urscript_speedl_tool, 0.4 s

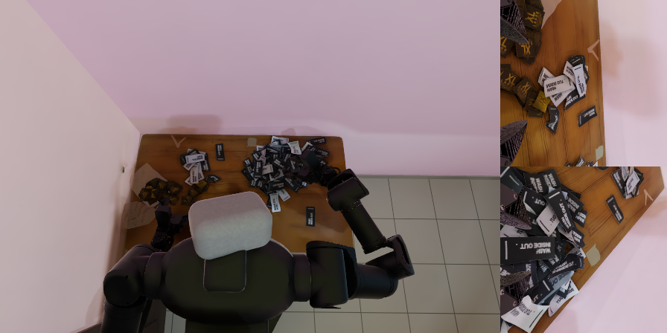R 171 1176 391, -55 70 46, 63 -2 78, 54. L -272 1152 237, 12 57 81, 99 -1 -14, 92. Camera 1268, 1 95 31, 100 -1 0

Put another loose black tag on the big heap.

speedl(in_tool([-0.180, -0.115, -0.148, -0.73, 0.10, 0.66]), a=5) # right
rq_move(103) # right
speedl(in_tool([0.000, 0.000, 0.000, 0.00, 0.00, 0.00]), a=5) # left
rq_move(0) # left
